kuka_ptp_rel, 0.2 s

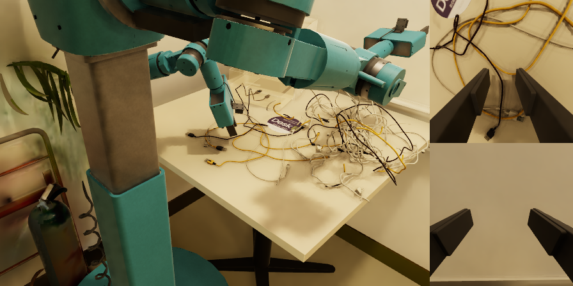R joints 160 -94 -82 1 4 -30 -19, 897 -254 319, 99 -4 15, -6 -99 11, 71. L joints -98 -107 162 -93 16 100 -21, 395 24 53, 36 -8 -93, -70 -69 -21, 33. Camera -332 -653 616, 59 61 -53, 72 -69 0

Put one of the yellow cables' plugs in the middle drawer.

R: GRIP(71.9)
L: PTP_REL {A1 0.79, A2 -0.77, A3 1.61, A4 -2.45, A5 -6.96, A6 3.47, A7 10.12}
L: GRIP(32.8)
